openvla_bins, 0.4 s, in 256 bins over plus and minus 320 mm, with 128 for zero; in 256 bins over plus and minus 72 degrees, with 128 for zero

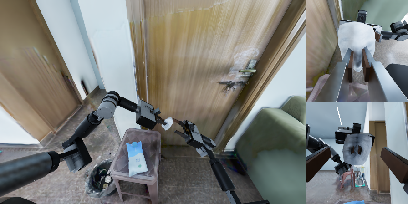R 125 130 570, -84 -44 -31, 1 -58 81, 74. L 63 111 556, 81 45 38, 11 52 -85, 10. Base. Camera 1239, -1 -82 -58

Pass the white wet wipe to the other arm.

128 128 128 128 128 128 255 134 122 125 135 142 131 0 128 128 128
